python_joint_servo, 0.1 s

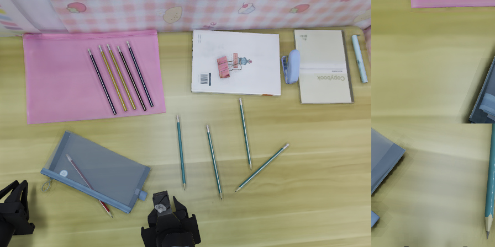R joints 4 -2 34 -115 15 -20 80, 328 -38 64, 57 7 -82, 17 -99 3, 29. L joints -8 -12 4 114 13 0 -57, 386 268 68, 76 -1 -65, -2 -100 0, 14. Camera 403 -47 624, 17 -7 -98, -6 -100 6
right.servo_j([0.069, -0.036, 0.591, -2.000, 0.261, -0.349, 1.391])
right.gripper.move(0.029)
left.servo_j([-0.133, -0.212, 0.075, 1.986, 0.223, -0.003, -1.001])
left.gripper.move(0.014)

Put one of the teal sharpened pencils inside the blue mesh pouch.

right.servo_j([0.108, 0.015, 0.504, -2.042, 0.211, -0.391, 1.343])
right.gripper.move(0.030)
